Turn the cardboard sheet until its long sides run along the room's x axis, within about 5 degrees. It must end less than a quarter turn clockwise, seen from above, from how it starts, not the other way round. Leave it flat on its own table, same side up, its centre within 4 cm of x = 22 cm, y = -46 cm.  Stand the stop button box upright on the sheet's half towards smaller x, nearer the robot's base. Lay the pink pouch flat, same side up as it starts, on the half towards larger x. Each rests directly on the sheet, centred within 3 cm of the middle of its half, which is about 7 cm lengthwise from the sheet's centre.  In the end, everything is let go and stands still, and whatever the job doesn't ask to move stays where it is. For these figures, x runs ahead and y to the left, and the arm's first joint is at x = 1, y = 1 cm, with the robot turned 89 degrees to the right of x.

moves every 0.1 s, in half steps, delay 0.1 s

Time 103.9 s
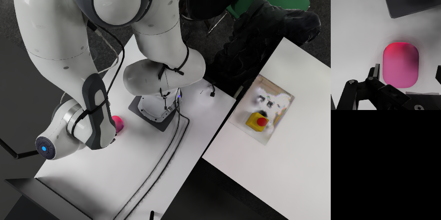C587 R439717244522596516563499422088e472576309

hold
hold
hold
hold
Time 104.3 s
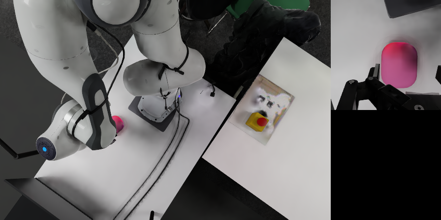C587 R439718244522596517563499422088e472576309

hold
hold
hold
hold
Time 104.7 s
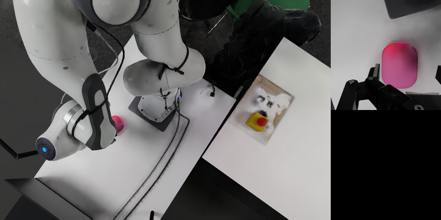C587 R439717244522596517563499422088e471576308

hold
R497516501500498500500
R493530500
R491546499501496503500
R487554499500494504500
R486558501501494505500
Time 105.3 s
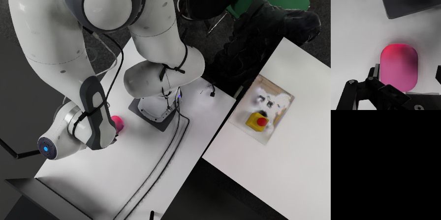C587 R440722244524596517562498422088e468576305

R482558503501494505500
R480540502500496507500
R479534499499496506500
R478528498498496508500
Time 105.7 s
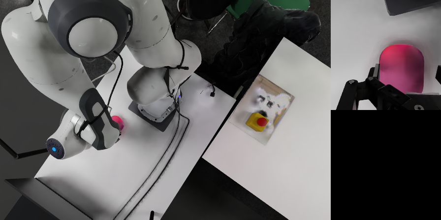C587 R441730244524595519563499423088e463577297

R479530499496498507500
R481522496496500507500
R484518492494500506500
R485516486493502503500
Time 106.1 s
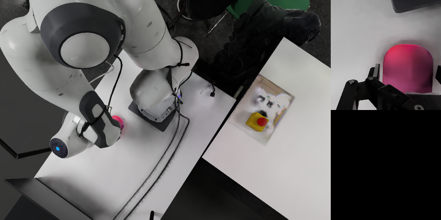C587 R440734246523595521565501424088e460578294

R487518483493502503500
R488520481493502503500
R489520479491502504500
R489516479491502504500
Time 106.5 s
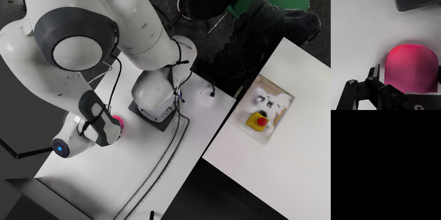C587 R440737247522595522565502424088e457579294

R488510481491504504500
R488504481492504502500
R486500480491502504500
R486500480492502505500
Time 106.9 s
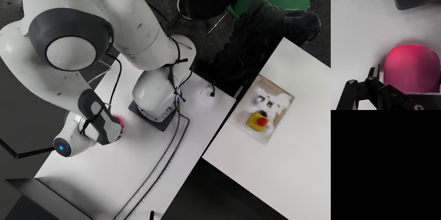C587 R440738246523595521565501424088e455581294

R485498482492502505500
R488498486493502503500
R492500490
R496500495
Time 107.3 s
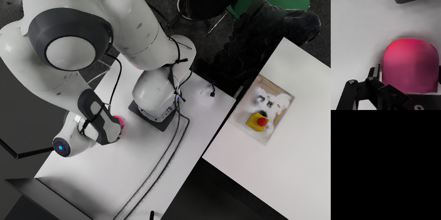C587 R438738244521596518564500424088e455581294

hold
hold
hold
hold
R501500503500500500460
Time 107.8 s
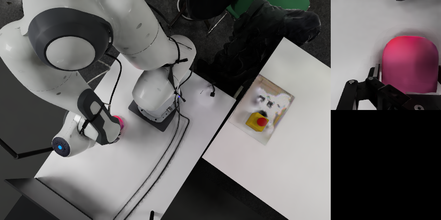C587 R438738244521596518564500423088e455581294

R501500503500500500460
R501500503500500500460
R501500503500500500460
R502500504500500500460
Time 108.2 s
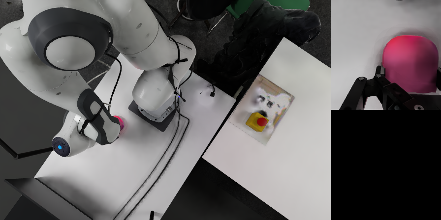C587 R438738244521596517564500423072e455581294

R502500504500500500460
R502500504500500500460
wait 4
R503482502
R503464502
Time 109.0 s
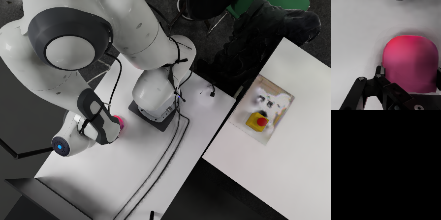C587 R438738244521596517564500423072e457580295

R502428501
R499398506
R506378494509492501490
R515368479512490500490e592470549
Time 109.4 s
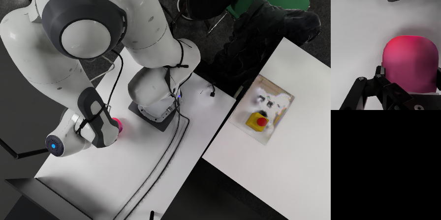C587 R437727241521597513563497422072e464577298

R532394451510484499490e555482524
R541422424507482497490e525490494
R546450409503482495490
R540470431504488493490
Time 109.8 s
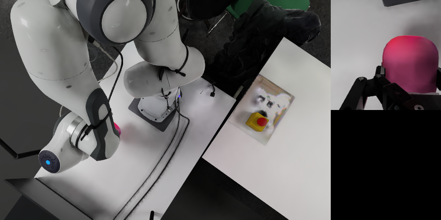C587 R440715233517597516570500428072e472573300

R549482434506486494490
R557486436508484495490
R569488429509480496490
R558490444509484496490
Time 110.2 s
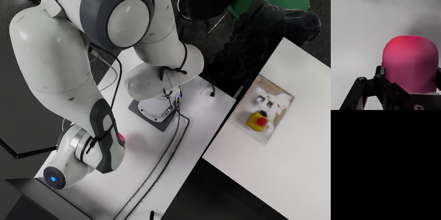C587 R447713223518597516575498434072e471573296

R564492448511482497490
R571492452510482499490
R582492449510478499490
R570492458508482498490
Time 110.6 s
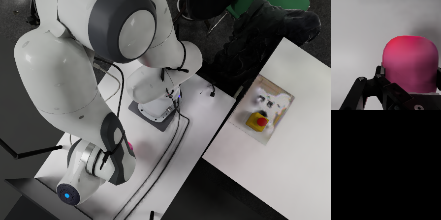C587 R456713215516597519581498441072e472572290

R575492461507482500490
R580492464507480500490
R594492461507478500490
R581494470507484500490
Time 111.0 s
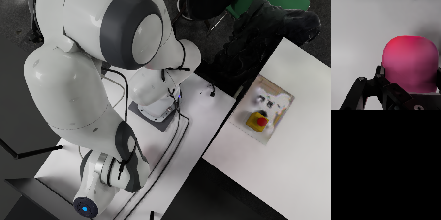C587 R466712210514597520586498450072e474572286

R586496475509482501490
R589496477509480501490
R601496477507478500490
R586496482507482500490
